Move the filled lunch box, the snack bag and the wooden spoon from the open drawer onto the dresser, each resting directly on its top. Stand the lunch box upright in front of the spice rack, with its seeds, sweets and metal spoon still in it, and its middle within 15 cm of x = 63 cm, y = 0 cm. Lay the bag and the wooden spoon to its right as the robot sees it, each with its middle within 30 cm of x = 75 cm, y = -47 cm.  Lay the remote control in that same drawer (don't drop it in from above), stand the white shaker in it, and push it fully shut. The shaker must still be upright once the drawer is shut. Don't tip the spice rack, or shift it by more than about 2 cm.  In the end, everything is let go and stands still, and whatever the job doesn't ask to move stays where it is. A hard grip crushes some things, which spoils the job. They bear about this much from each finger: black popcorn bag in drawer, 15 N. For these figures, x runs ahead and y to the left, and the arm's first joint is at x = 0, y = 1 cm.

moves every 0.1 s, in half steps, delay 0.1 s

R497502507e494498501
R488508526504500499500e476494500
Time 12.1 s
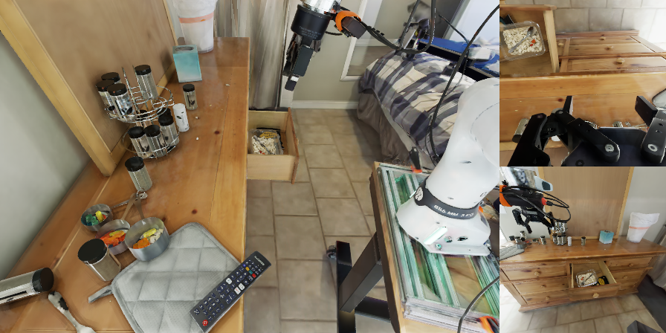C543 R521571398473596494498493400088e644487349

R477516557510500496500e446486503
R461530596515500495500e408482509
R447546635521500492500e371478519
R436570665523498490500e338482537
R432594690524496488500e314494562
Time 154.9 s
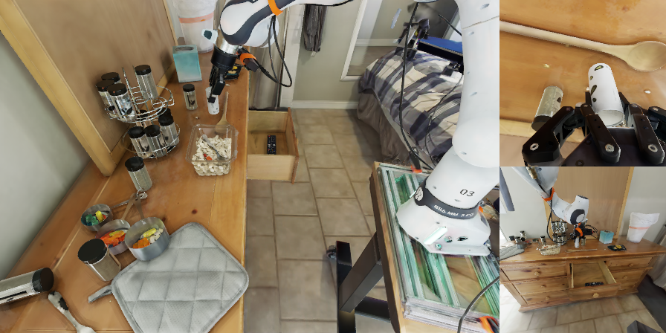C543 R464607450463593493519500402040e583509392

R608470500498538498490
R612470504500544500490
R595470498500536500490
R603470499500540500490
R608470502498544500490
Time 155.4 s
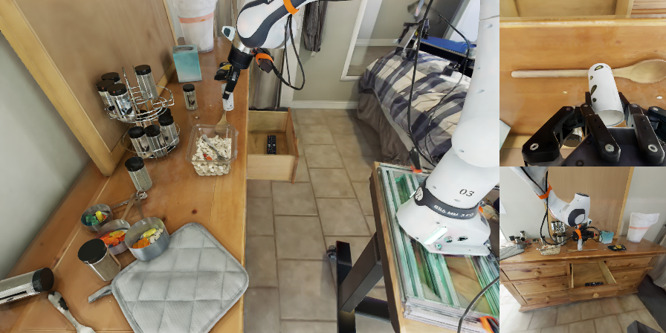C543 R477606456463593502495501400040e588502387

R595472496498536500490
R601474499498538500490
R606474503498542500490
R591476497498536500490
R597484498500540500490
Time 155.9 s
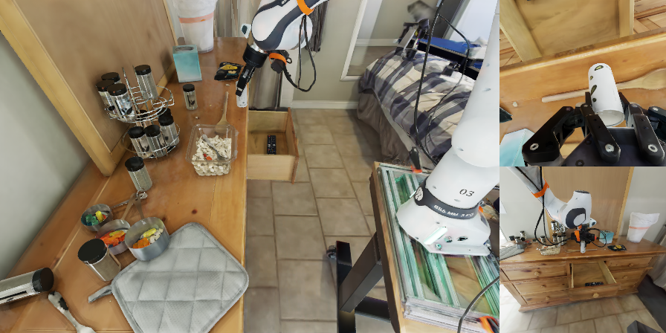C543 R490606461464593511472500404040e593498383

R600492502500542500490
R586494496500536498490
R584514496500532498490
R579528499502532498490
R577542501502532498490
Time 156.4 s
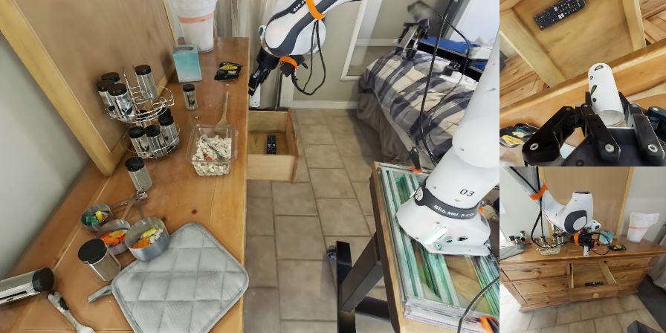C543 R502609466467593518451499413040e595496381

R560558498502526498490
R542572495500518500490
R525584494500512500490
R517568493500508500490
R512568496
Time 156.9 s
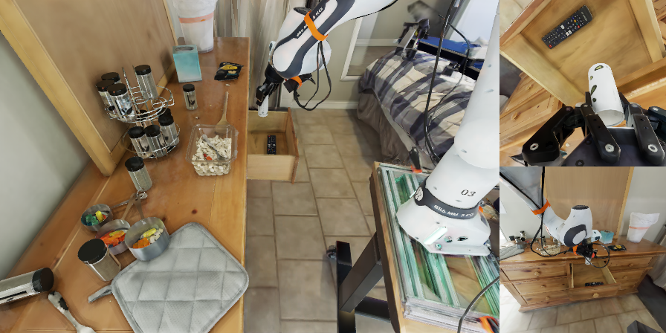C543 R510622468470593523439500421040e593498384

R508570497
R504576499
R502560500
R498564502
R495568505
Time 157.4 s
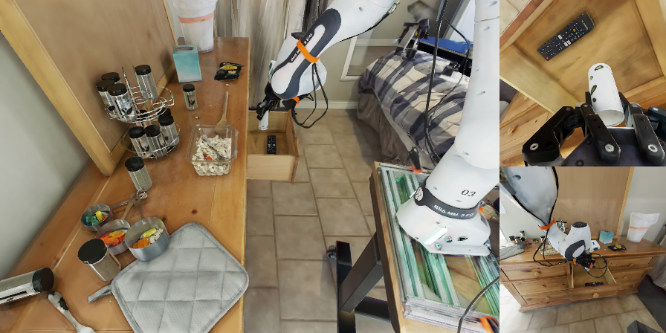C543 R511638468471593523438500422040e587505391

R495576507
R495562507
R491566506
R487568506
R483574507
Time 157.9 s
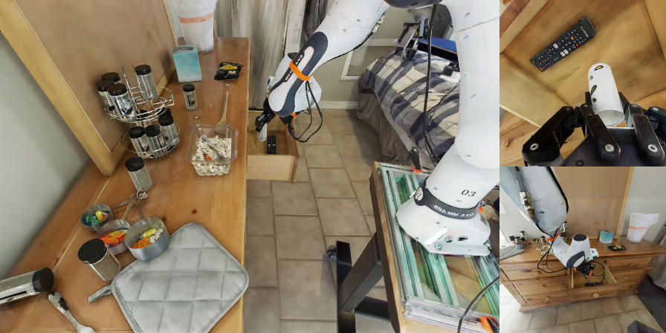C543 R510653468471593523437500422040e582515397

R487560506
R483562507
R481558507
R481552507
R481546505
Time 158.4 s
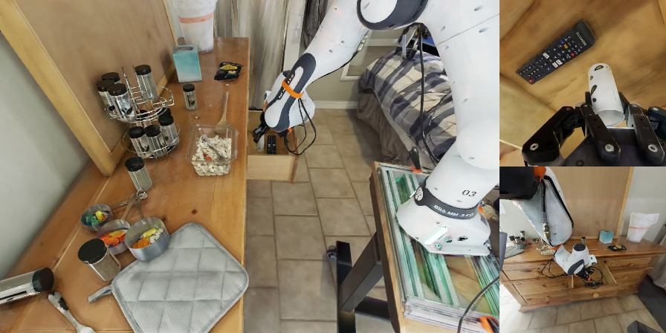C543 R507667468471593523437500422040e576525402

R485536507
R489526506
R491516506
R493510505
R495500505
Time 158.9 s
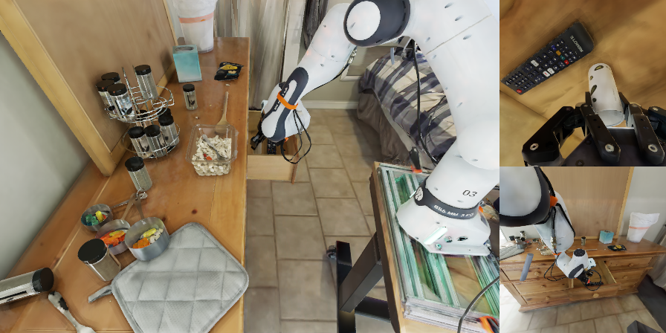C543 R505677468471593523438500422040e573533405

R497498505
R499498504
R500500502
R502506500
R504506497
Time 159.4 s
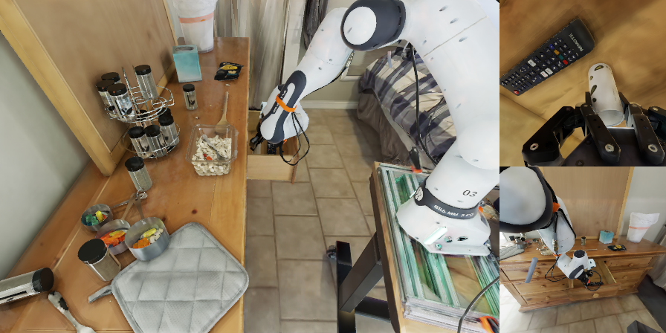C543 R504678469470593524438500422040e572535405

R506506497
R506506497
R505506495
R505506495
R505506495
R505506495
R505506495
R504502497
R502498498
R504498497498498498518
R504498497498498498518
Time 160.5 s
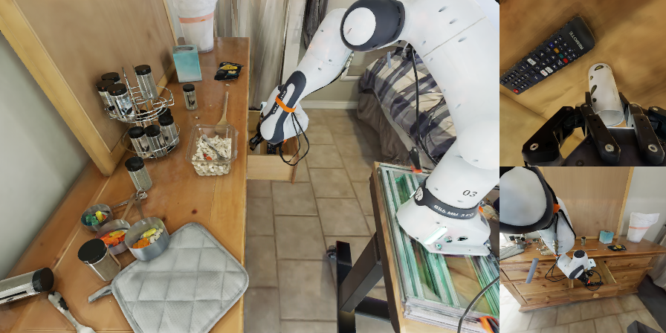C543 R503678470470592524438500422040e572536405

R503498495498498498518
R504496497498498498513
R504490497
R502486500
R504486499
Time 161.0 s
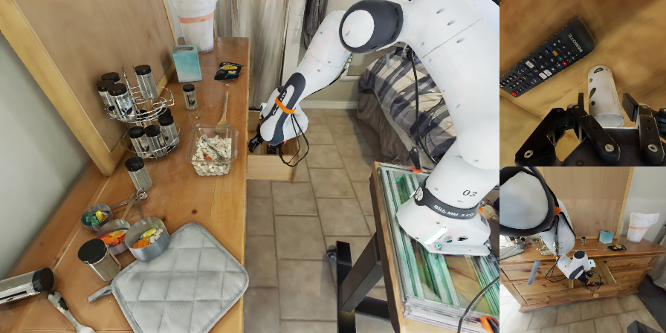C543 R504680470470592524438500422058e572537406

R504488497
R505488495
R505490495
R507492495
R507494495
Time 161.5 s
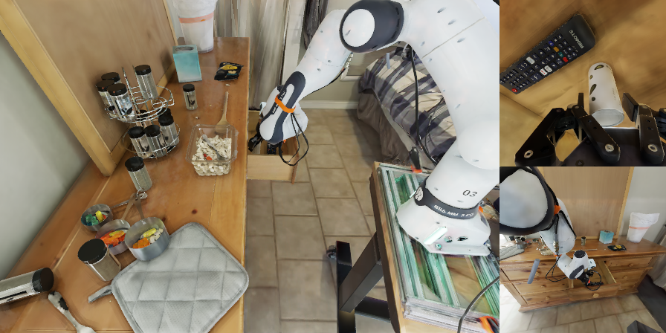C543 R503679470470592524438501421058e572536405

R512478490
R516460485
R525428480
R534402474
R559388468498500500508
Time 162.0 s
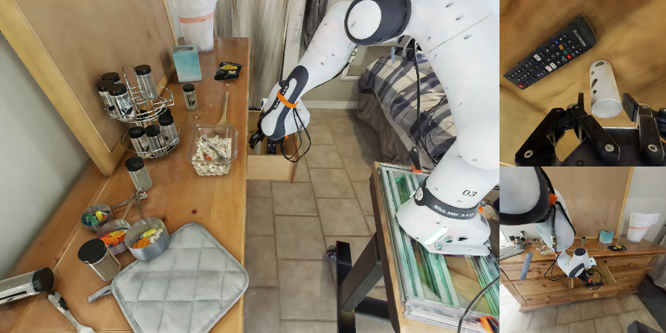C543 R505673470471593524438501421058e574531404

R585384461498500500508
R610392457496500501516
R628400454498500498509
R625414457498500498521
R611426459498500498513
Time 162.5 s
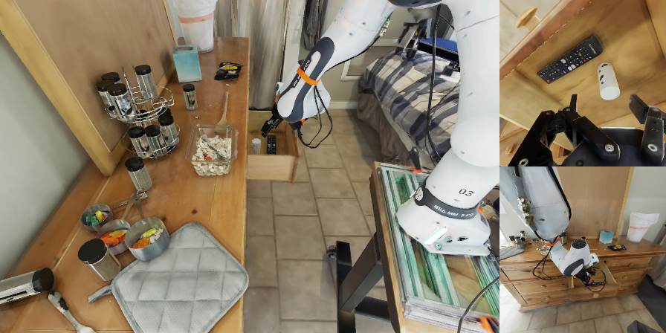C543 R521655466471593524438500422076e587513399

R595436462498500500512
R564452471
R564466473500498498500
R569476474497498494500
R579482473497498492500
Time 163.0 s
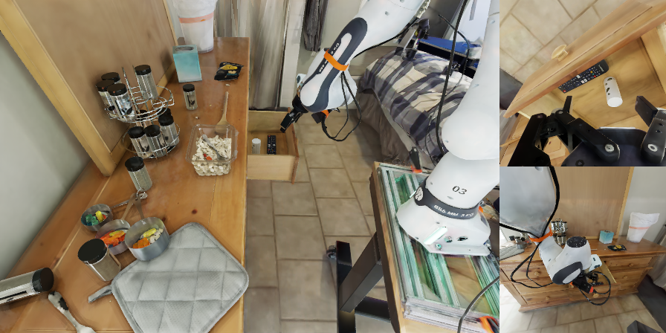C543 R538646461473594522438500422088e600502394

R560482482
R562490482497500492500
R564498481494500491500
R573506478494500489500
R559504488496500490500
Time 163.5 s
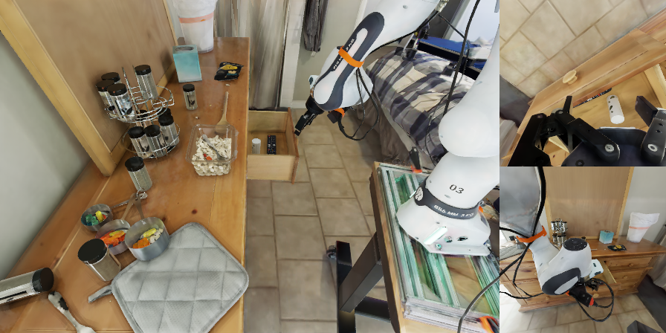C543 R552647455479596517439501421088e605498390

R559516490498500490500
R559528490496500488500
R565540487496500488500
R539560493498500490500
R512578502
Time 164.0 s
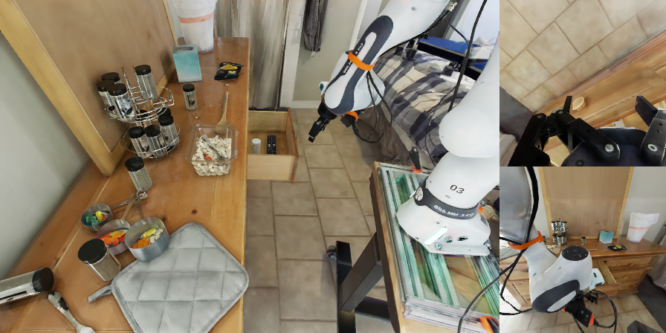C543 R566652450486598513439502421088e606497390

R489594510
R479582518
R472582525
R469576534504502501500
R467570536507502503500
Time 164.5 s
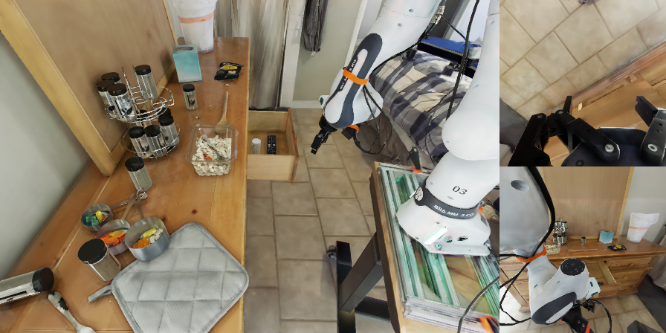C543 R568664447489599510440502420088e602503397

R467564536507504503500
R471558535507504503500
R475550533507504503500
R477542532507506503500
R477536532509506503500
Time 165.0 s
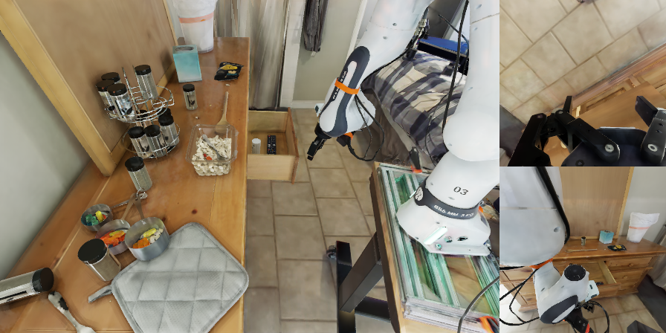C543 R566672447490599509441501419088e598510403

R477534530509506503500
R476534528509506503500
R478534528507506503500
R480530528507506503500
R483526529507506503500
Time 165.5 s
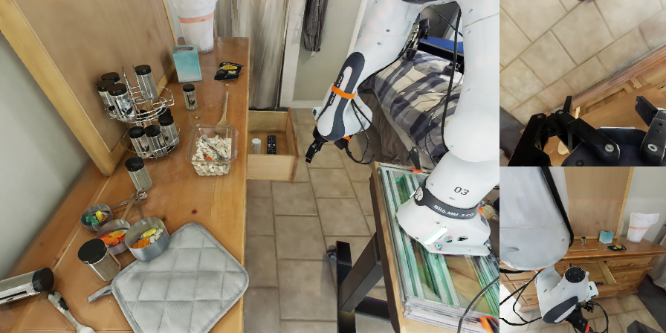C543 R565676447490599509441501419088e596513405

R483520529509506503500
R482516527509506503500
R484514527509506503500
R484514525507506503500
R487514520507506503500
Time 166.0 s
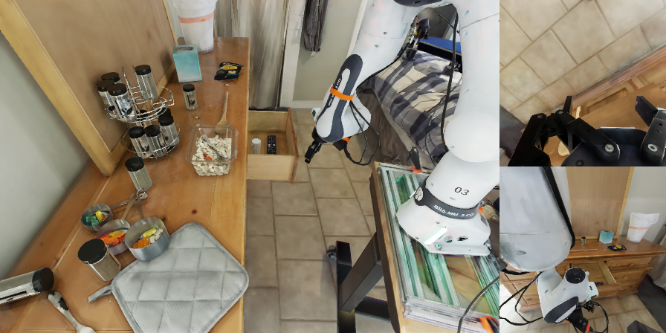C543 R564677449489599511441502419088e595515406

R490512516504506501500
R495508509
R498502502
hold
R502494500
